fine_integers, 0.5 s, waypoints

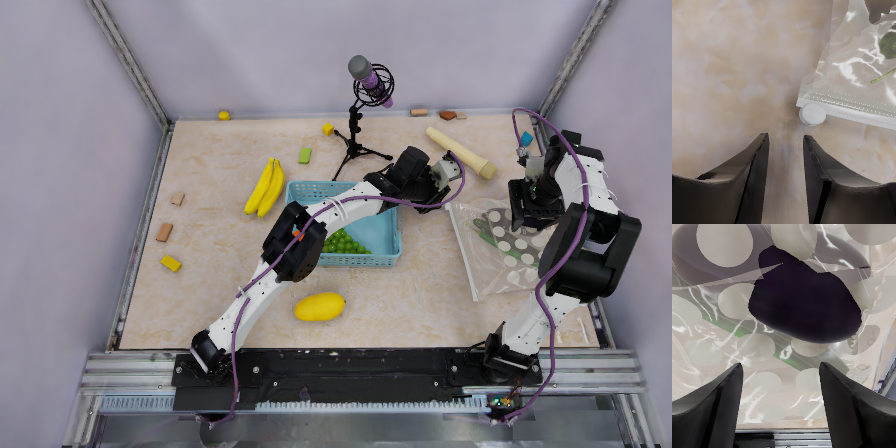R 317 -420 89, 14 0 -99, 1 -100 0, 56. L 418 -223 46, 27 -79 -55, -95 -32 -1, 27. Camera -159 13 964, 48 3 -87, 0 -100 -3
31745,-42010,8873,31313,110,2124,5573,41801,-22296,4626,19201,-13883,10367,2651

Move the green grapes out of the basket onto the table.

29869,-37847,14256,32296,1518,2127,6486,37715,-16810,14386,20567,-12311,9483,3248
